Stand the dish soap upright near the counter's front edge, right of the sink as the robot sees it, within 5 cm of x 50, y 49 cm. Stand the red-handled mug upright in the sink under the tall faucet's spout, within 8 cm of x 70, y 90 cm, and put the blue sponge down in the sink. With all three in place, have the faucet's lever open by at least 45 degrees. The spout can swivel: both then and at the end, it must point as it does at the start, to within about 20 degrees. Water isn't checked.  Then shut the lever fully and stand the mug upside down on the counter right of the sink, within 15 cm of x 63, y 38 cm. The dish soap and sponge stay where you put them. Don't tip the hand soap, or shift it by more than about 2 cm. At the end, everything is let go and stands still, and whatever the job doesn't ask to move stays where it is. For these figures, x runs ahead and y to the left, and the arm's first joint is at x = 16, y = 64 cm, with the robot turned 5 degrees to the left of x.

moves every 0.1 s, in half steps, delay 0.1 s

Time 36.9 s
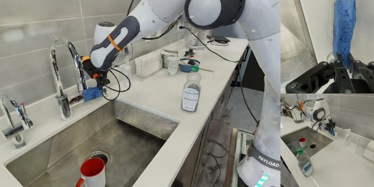C528 R448602450477594526435465568013e551498367

R602484379482478475490
R598502386481478477490
R576550410483474478490
R554590432484472476490
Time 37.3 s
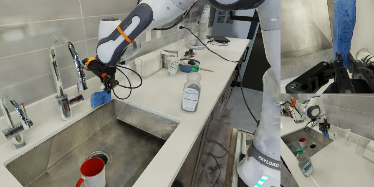C528 R462602436487598516428479566013e558490363

R529622455486474480490
R507640469489476484490
R489640484490480489490
R475636492493484496490
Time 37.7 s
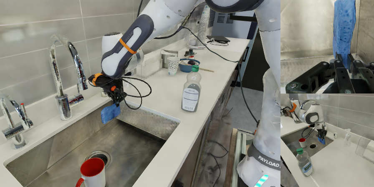C528 R472619428498600510420493560013e556492364

R462622501496488502490
R453612505497492505490
R450590506498492508490
R450572506498494508490
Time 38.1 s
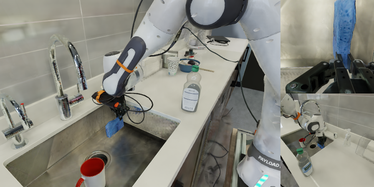C528 R475638427502600508418497558013e548500366

R450552506497494510490
R451538504497494510490
R452522502497494510490
R454512503497494510490
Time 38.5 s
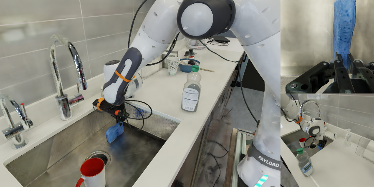C528 R474646428502600508418497558013e545505368

R455506501497494510490
R456502500497494510490
R456504500497494510490
R456504500498492508490
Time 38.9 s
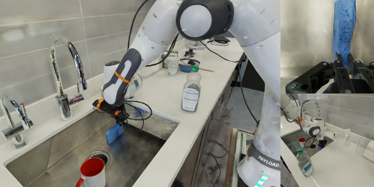C528 R474646428502600508418497558013e544506368

R463504499499494506490
R476504502
R487504502
R496502502
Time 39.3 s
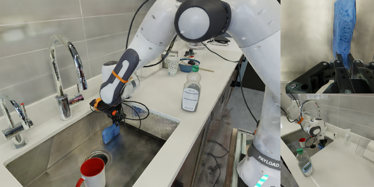C528 R469647428498600507417495555013e543508369

R500500500
hold
hold
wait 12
R504498498500500500527
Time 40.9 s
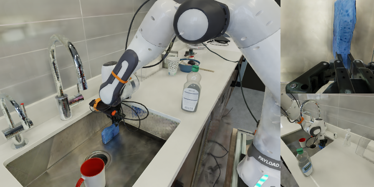C528 R468647428498600507417494555013e543508370

R504496498500500500527
R503496499500500500526
R503496499500500500518
R504484498500500500509
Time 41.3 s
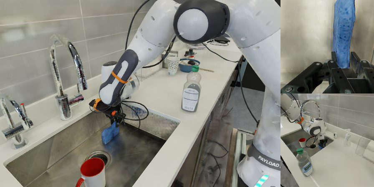C528 R468647428498600507417494555035e543508370

R505472499
R505432499
R507396500
R506352497495498504500
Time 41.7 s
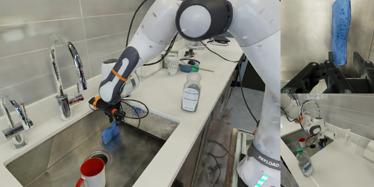C528 R467643428496600508417493555040e545505369

R510320494491496507500
R507314492483492520500
R503320490479488532500
R497348489472484544500
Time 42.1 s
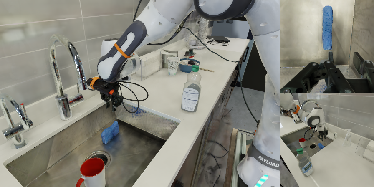C528 R464618429488599505417487554040e555494367

R493372489468480551500
R479394492469478553500
R465406496469478556500
R439418501469478556500
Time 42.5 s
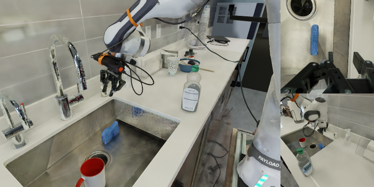C528 R461598428461592490419472551040e567485369

R415424506469478556500
R389440518473480549509
R369456529477482542509
R364480529482484534510
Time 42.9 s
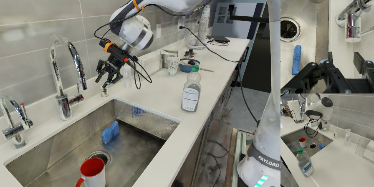C528 R452586428440576474424457550046e570486373

R367498524485486529500
R392512510488490521500
R415516499492492514500
R436516490492494509500
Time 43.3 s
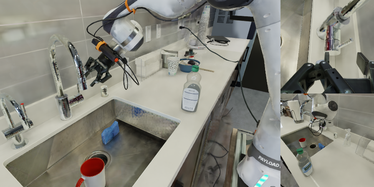C528 R437585429433567468427451549053e564492379

R446512485496496507500
R452512483497498505500
R453514481
R455516485
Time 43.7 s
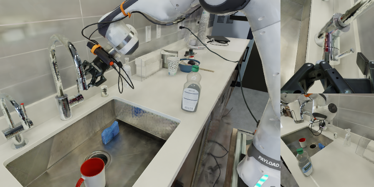C528 R433587425433565465427451548053e561495381

R457516491
R465514500
R471508511
R475506515
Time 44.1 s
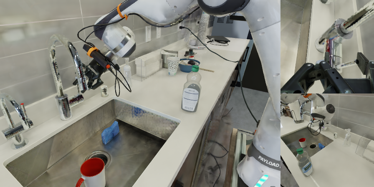C528 R430589420433565464427451548053e559496380

R475502518
R476502516
R476504516
R479504516
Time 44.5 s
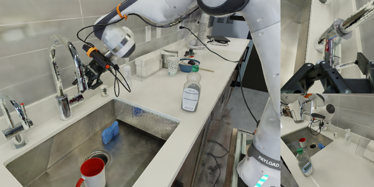C528 R429589421433565465427451548053e559497380

R484506511
R491502507
R496500502
hold
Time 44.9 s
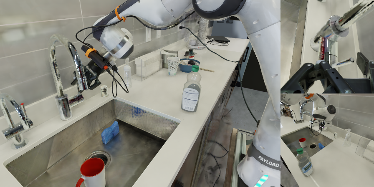C528 R426590422432564465428450549053e557499381

R504496498
R504496498
R505498496
R505498496
R504498498
R505498499
R505498499
R505498499
R505498499
R505498499
R505498499
R505498499
R506500497
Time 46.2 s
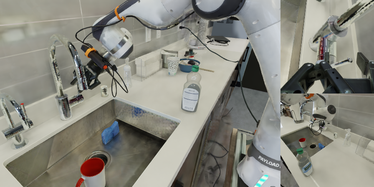C528 R426589423432564465428450549053e557499381

R505500496
R505502496
R504500498
hold
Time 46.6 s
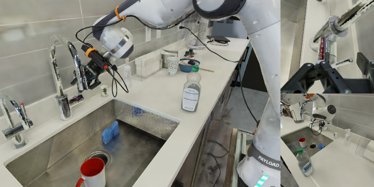C528 R426589422432564465428450549053e557499381

hold
hold
hold
R508502495500498500494
R515504490500498500494
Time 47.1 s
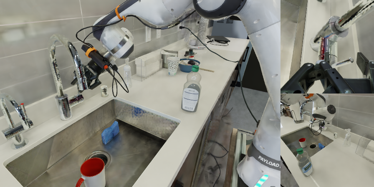C528 R427589422432564465428450549052e558498381

R526506483499500502489
R534506478499500502494
R539508477500500500493
R543516474
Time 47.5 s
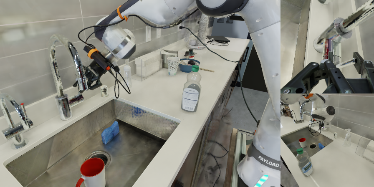C528 R429590420431563464428450548040e559497380

R543522474
R543530474
R542536476
R538542478
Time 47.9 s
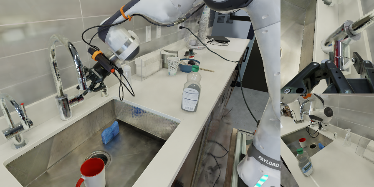C528 R434591417431563464428450548038e562494379

R533542483
R530542485
R522536490
R516528496
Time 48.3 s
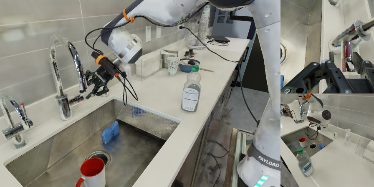C528 R438595414431563464428449548038e563492378

R512522500
R508518502
R508516502
R507516504
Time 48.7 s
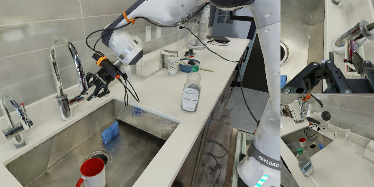C528 R439596413432563464428450548038e563492378

R505514503
R504512505
R501508505
R500504507
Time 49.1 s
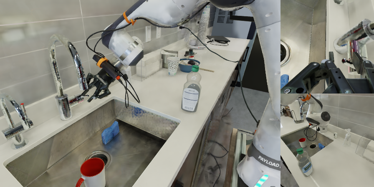C528 R440597413432564464428450548038e563492378

R500502507
R499502509
R498502508
R499502506
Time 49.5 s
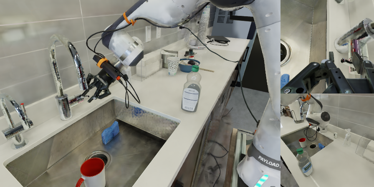C528 R440598413432564464428450548038e563492378

R498500503
R496500500
R493498496
R492498493
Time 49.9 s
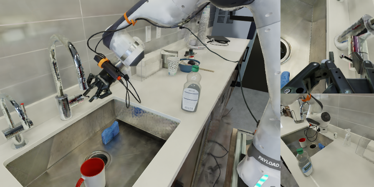C528 R440598415432564465428450549038e563492378

R492498493
R486492496
R479486499
R472478504
R464472509
R463466515
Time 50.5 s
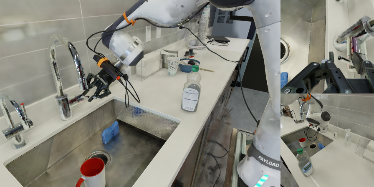C528 R439597415432564465428449548038e563492378

R462464517
R459462522
R451456527
R446454533495506501500
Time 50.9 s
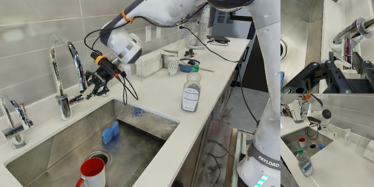C528 R437595416433565465427450546038e563493378

R445458535495510501500
R447464534495516501500
R451470532496518500500
R453476533497524501500
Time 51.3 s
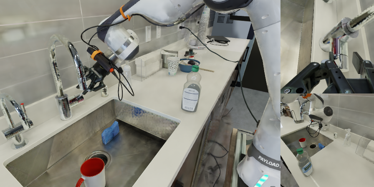C528 R433590419431564467429450550038e561494379

R455478534498528499500
R456478532497530501500
R459478529497532501500
R462478529498530503500
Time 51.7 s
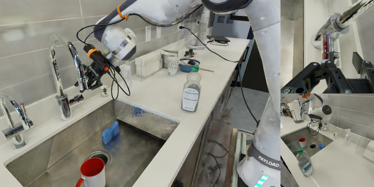C528 R430590422429565473433450555038e560495378

R465478528498528503500
R471480522498520503500
R475482518496516502500
R479482516496512502500
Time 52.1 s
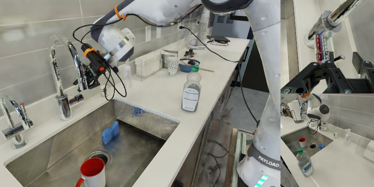C528 R427589424427565481439450562038e559495377

R479482516498510503500
R480482514498508503500
R480482514498508503500
R480484514498506503500
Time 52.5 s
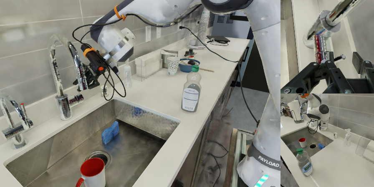C528 R427589425426565482441451563038e559495377

R482484510498506503500
R486486508
R490488506
R490488506
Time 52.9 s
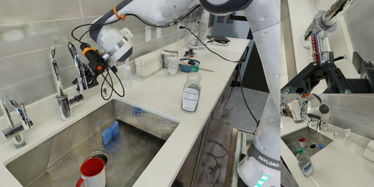C528 R426588425426565483442451565038e558495376

R490488506
R500488507501500503514
R511486509501500503514
R531478525501500503513
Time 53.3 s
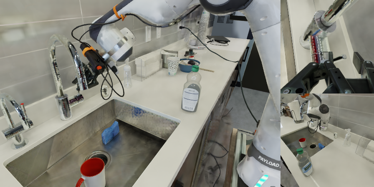C528 R425588426425565484443451566045e558495377

R552474538
R572476535
R587474530497494498500
R603494482490488497506
